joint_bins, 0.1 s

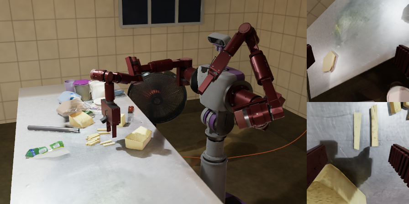R joints -1 96 32 -37 63 108 36, 612 -56 70, 0 0 -100, 5 -100 0, 71. L joints -35 51 -42 -111 -101 128 -35, 363 379 394, 65 1 -76, -48 -77 -42, 92. Base. Camera 1040 1416 789, -39 -86 -34, -91 41 0

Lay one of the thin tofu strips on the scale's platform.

128 128 128 128 128 128 128 181 128 128 128 128 128 128 128 255 128 128 128
